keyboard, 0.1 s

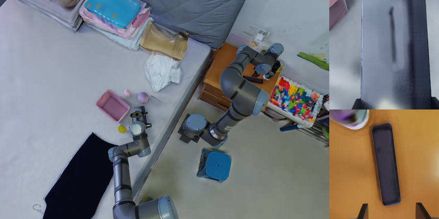R 658 1341 664, 0 100 0, -33 0 -94, 58. L -157 1349 263, -2 97 23, 99 -2 17, 78. Camera 1445, 0 96 27, 100 0 0

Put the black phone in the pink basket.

L> x40
